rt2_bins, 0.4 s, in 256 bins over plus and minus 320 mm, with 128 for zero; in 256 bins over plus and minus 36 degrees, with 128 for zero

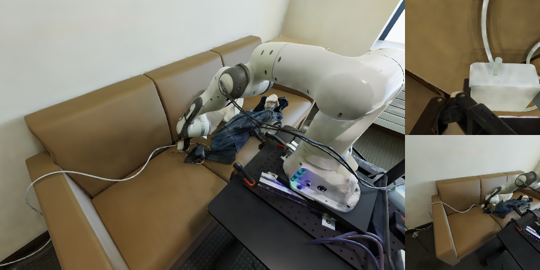R 657 7 3, 24 19 -95, -72 69 -4, 73. Camera 3 495 876, 51 -51 -69, -71 -70 0

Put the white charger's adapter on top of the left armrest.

0 128 128 128 128 128 127 163
